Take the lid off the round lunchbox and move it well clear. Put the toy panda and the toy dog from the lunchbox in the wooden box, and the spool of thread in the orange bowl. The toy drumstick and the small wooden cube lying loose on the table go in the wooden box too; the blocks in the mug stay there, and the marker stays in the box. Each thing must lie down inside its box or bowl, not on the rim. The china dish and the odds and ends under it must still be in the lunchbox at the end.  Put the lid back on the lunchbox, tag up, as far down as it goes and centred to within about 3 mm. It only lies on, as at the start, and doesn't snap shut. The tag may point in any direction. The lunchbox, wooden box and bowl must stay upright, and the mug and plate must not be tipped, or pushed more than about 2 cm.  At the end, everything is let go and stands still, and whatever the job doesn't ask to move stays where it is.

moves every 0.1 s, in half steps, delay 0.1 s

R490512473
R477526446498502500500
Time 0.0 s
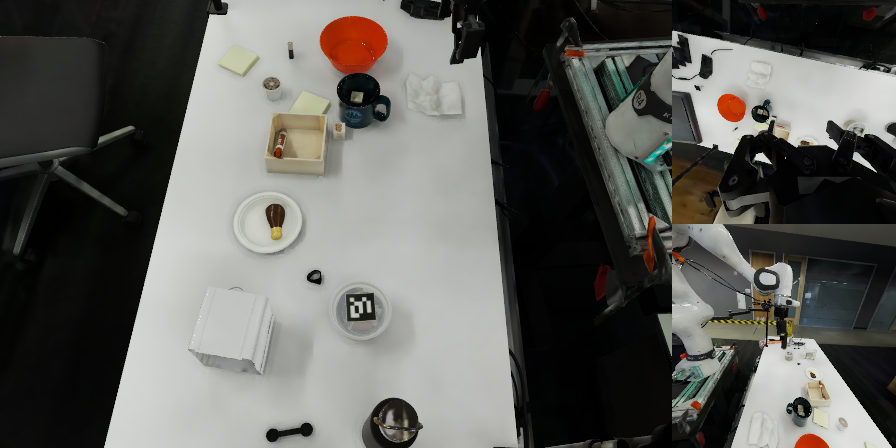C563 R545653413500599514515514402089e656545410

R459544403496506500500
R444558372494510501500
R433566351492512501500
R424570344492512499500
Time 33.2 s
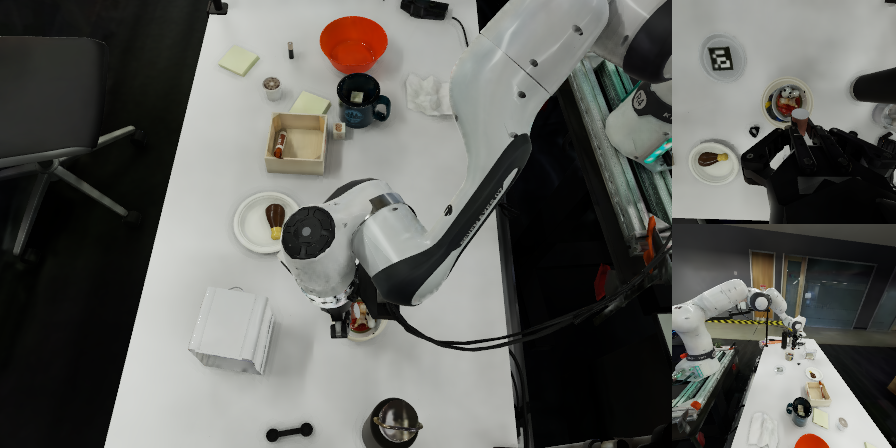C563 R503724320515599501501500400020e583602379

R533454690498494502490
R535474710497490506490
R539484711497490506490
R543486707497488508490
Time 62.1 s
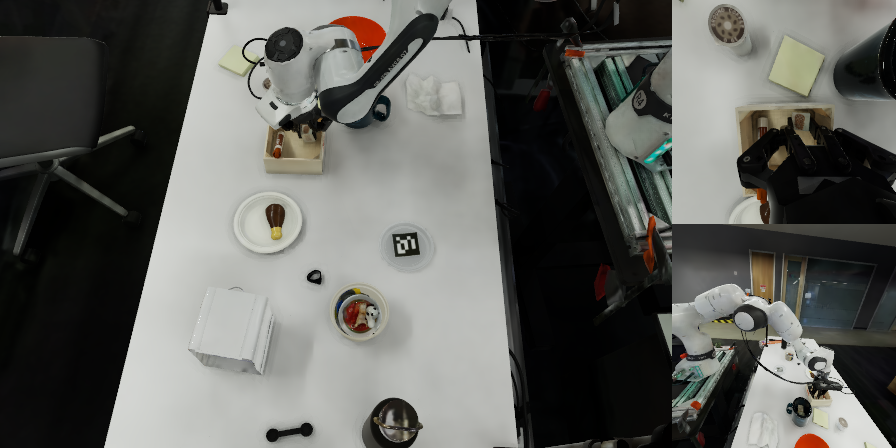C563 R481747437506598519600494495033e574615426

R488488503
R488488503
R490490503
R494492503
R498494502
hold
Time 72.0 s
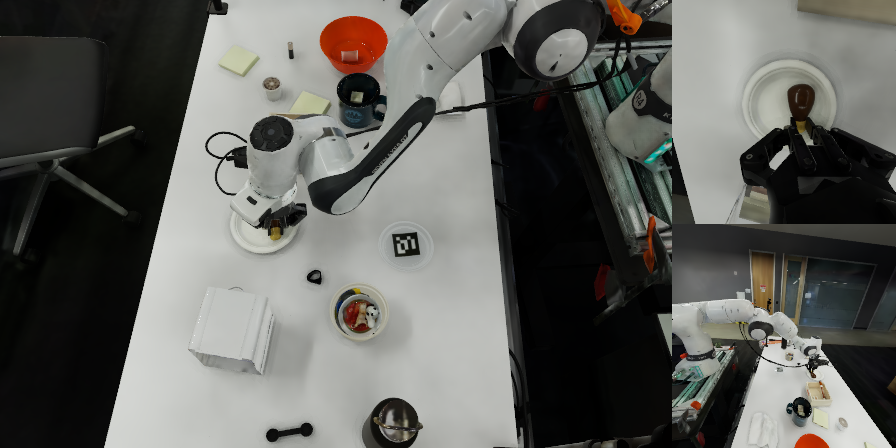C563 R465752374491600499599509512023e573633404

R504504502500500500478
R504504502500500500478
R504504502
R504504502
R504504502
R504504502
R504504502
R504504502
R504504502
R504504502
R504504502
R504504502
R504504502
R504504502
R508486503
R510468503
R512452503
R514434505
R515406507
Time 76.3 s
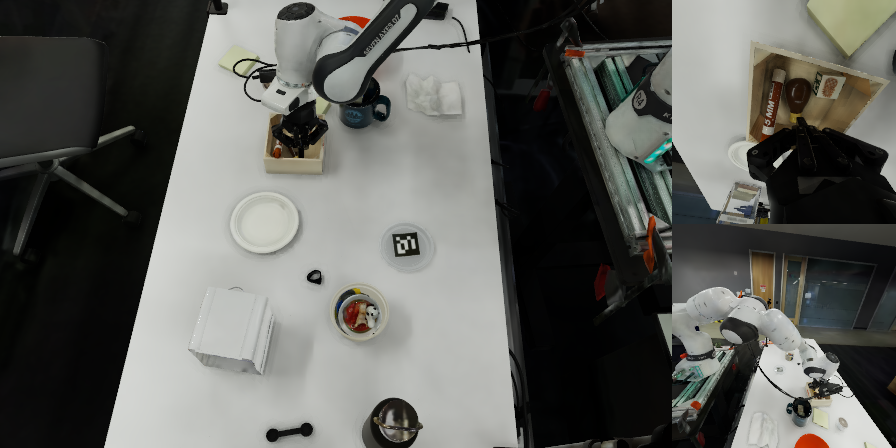C563 R478747420497597476598507520001e578618440

R484486503
R500500500500500500500
R500500500
R504502502
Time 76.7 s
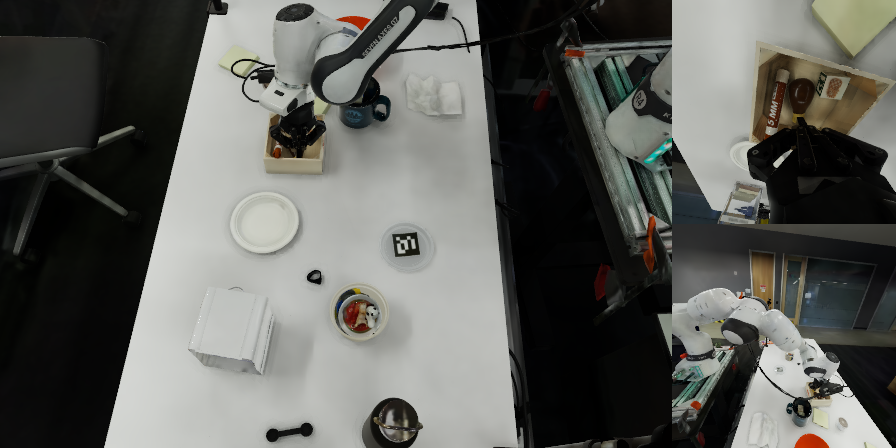C563 R476747420497597477598508520001e578619439

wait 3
R504500500
R504500500
R508476501
R510452505
R513426507
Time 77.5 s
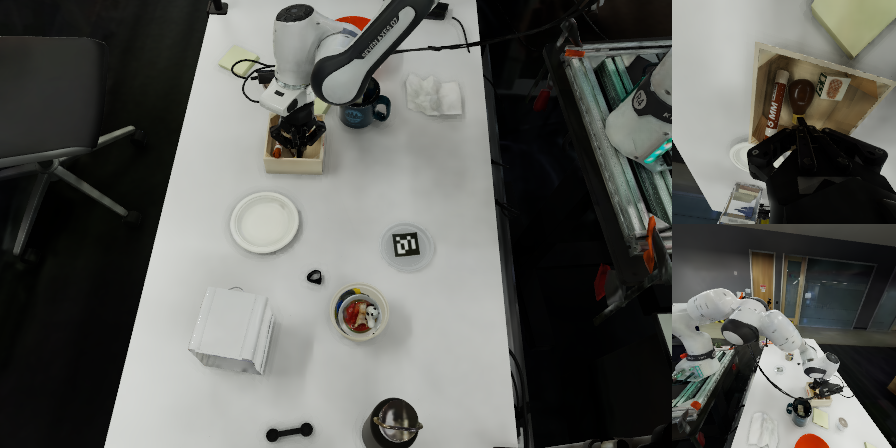C563 R476747421496597477598508520001e578619440

R517404507
R526374498
R533352489
R553366443499514492514
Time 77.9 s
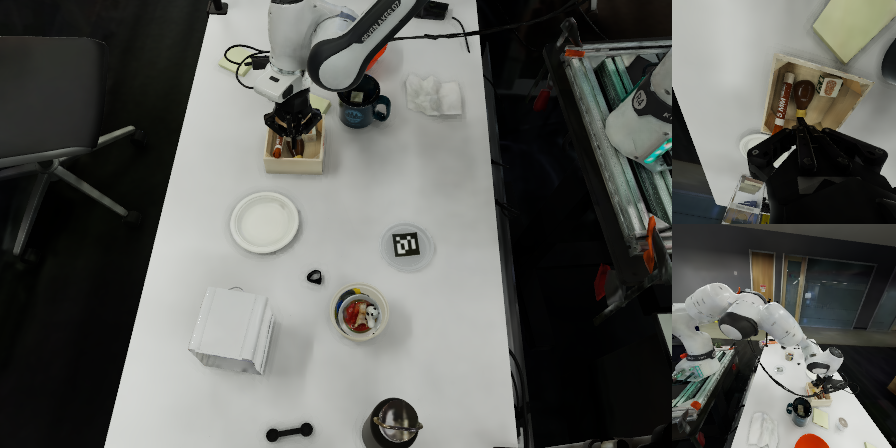C563 R473737422495597478597510520001e579612440

R576390401503528488500
R596432357507538483505
R606464334509544483495
R605484328511548485500
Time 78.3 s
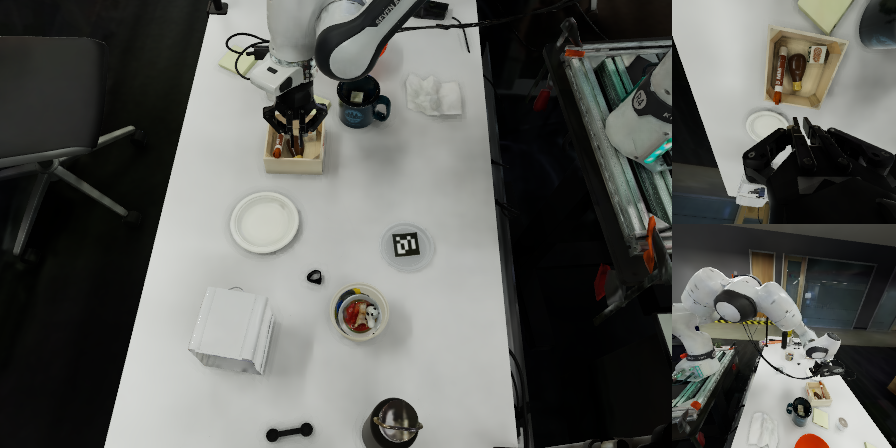C563 R478722408497598478599505510011e581599436

R604492336513550485500
R599490347513552487508
R593486353513552487508
R590484355513552489510
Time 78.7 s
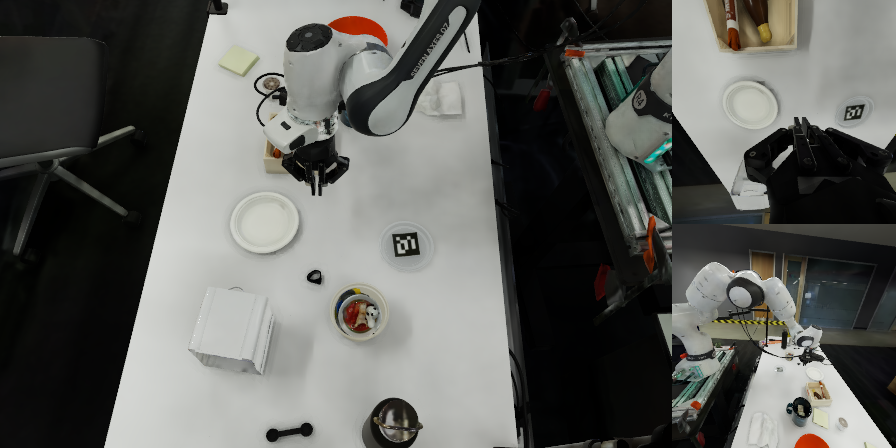C563 R490723380501599483599497488013e581591421

R588484356513554489500
R586486356513554489508
R585488354513554489500
R584488356511552489507
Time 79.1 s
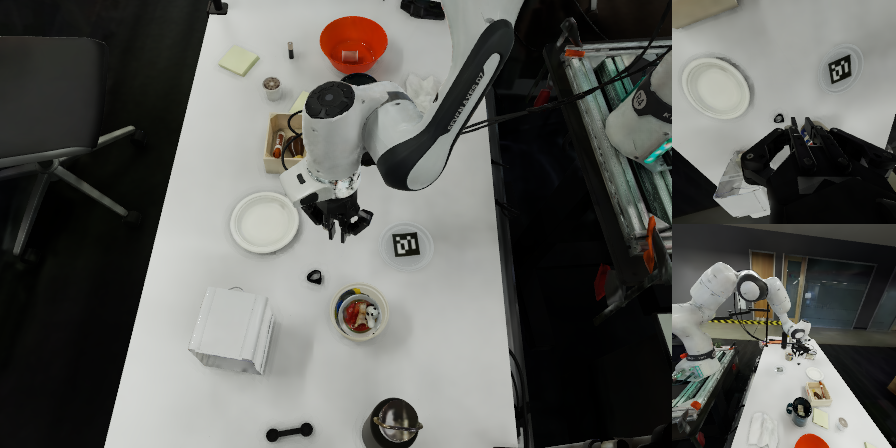C563 R502723351504599488592492462024e582587403

R582490358513552489500
R572504383511546489506
R560518404511542489500
R539542444507530491500
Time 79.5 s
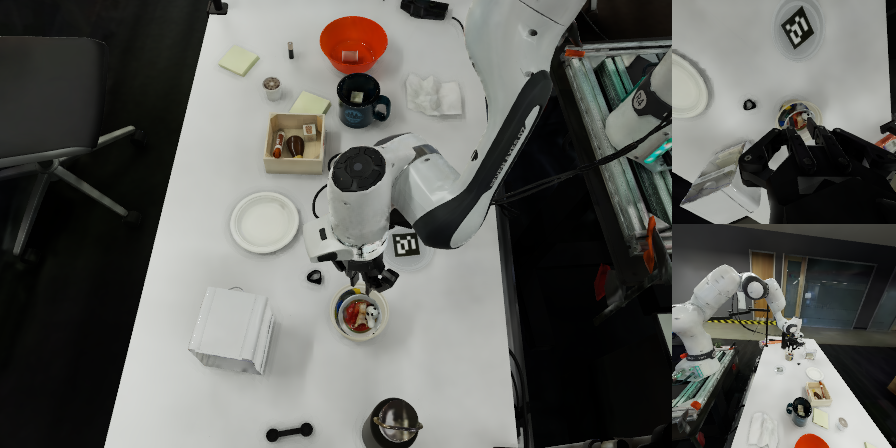C563 R512724330506599491583490445029e584588391

R524564472505520493500
R510558495504514496500
R500542504502510496500
R496520504500508498500
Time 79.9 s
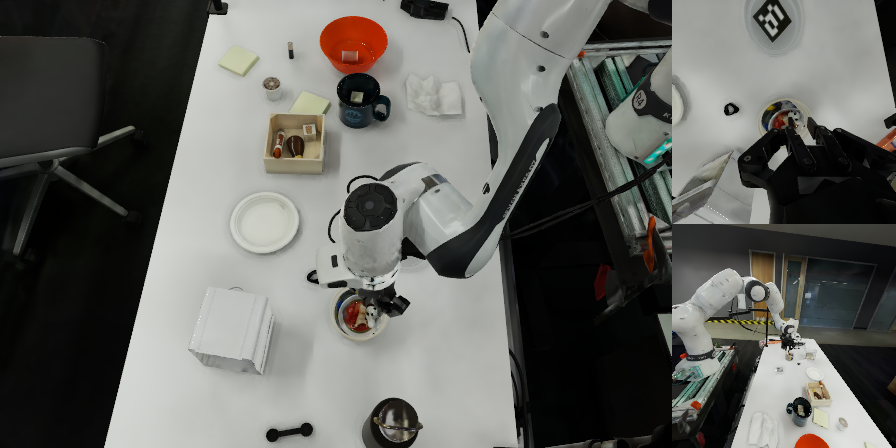C563 R517730324509599494578489439030e585591385

R494506501500508500500
R498498500500506500500
R502498500500506500500
R504500502
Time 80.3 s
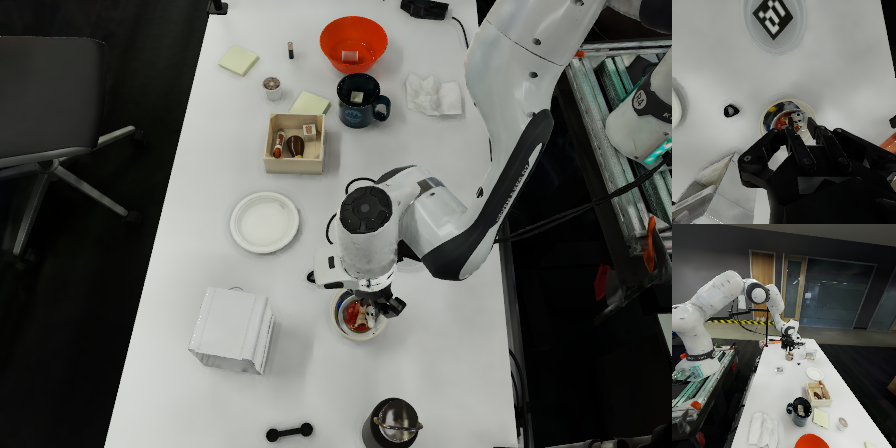C563 R516732325509599494578489438030e584593385

R504500502
R504500502
R504500502
R504500502
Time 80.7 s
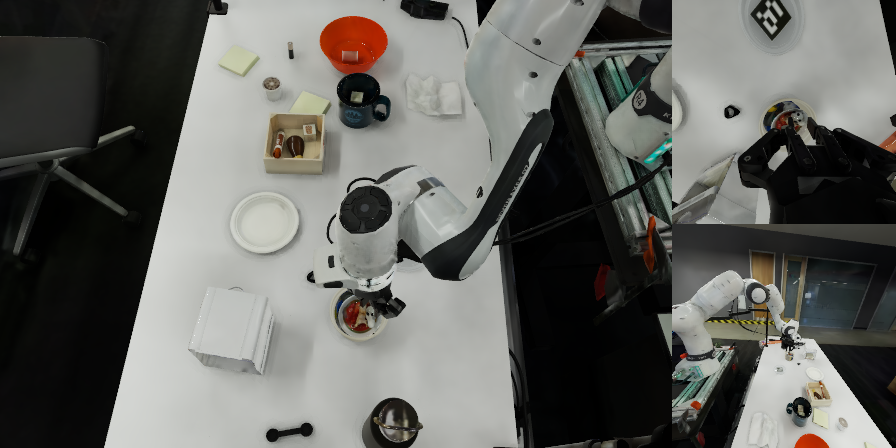C563 R516732324509599493576489436030e584593385

R504500502
R504500502
R504500502
hold
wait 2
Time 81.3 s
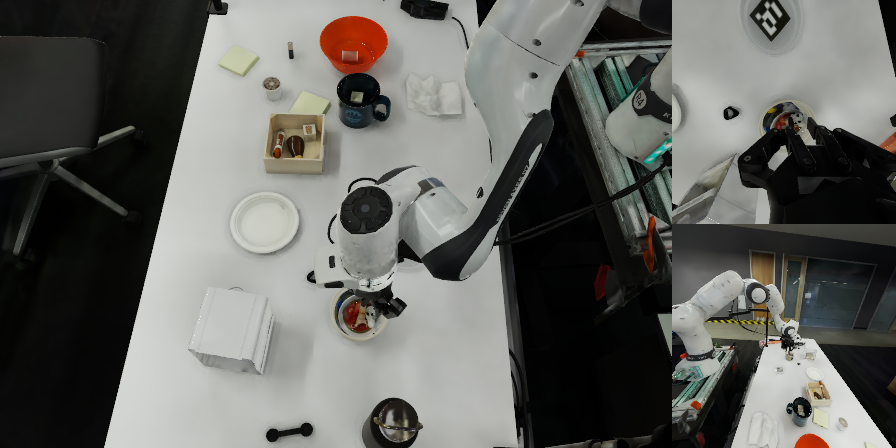C563 R516732325509599494576489436030e584593384

hold
R496496498506520503500
R492496497513540507500
R489494493519556508507
R489492487523562510507
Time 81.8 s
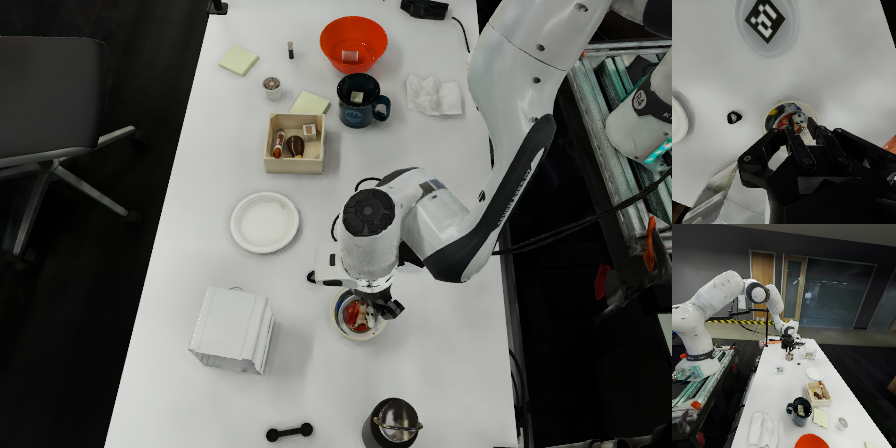C563 R516733325507600496568492427031e585593382

R487490485523566510509
R483490487525568510500
R483492491525568508507
R481494494527568508500
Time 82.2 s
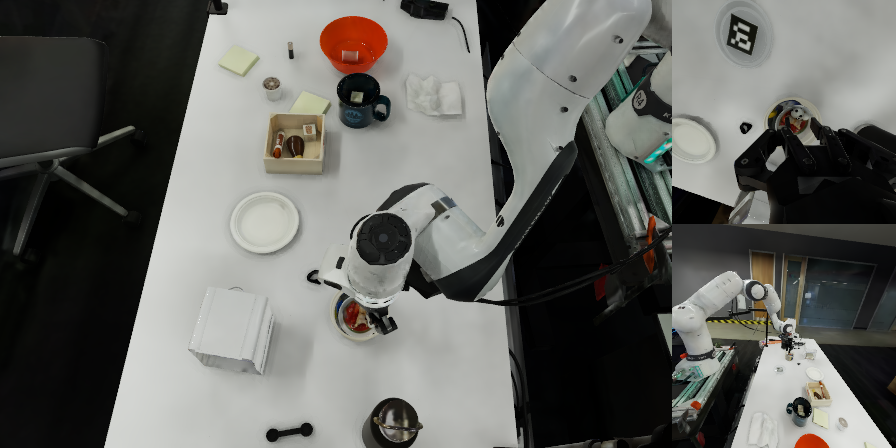C563 R514732323500600505540505409041e589593373

R481500494527568508507
R481506492525568506500
R485514493518548504500
R488520495512528501500
